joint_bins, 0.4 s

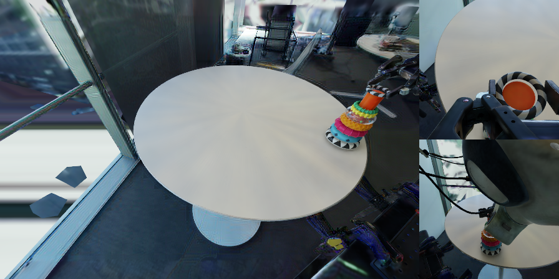R joints -26 5 -18 -132 51 100 41, 424 -145 205, 28 77 -57, 94 -35 -2, 61. Camera 279 494 462, 60 -34 -72, -50 -87 0

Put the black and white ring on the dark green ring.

129 140 128 126 133 134 115 146
